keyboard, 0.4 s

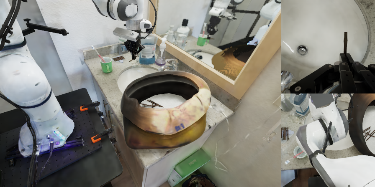R -26 421 756, -1 100 0, -84 0 54, 5. Camera 565, 2 69 72, 100 -3 0

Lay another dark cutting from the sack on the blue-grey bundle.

> a24 f15 w41 e5 x5
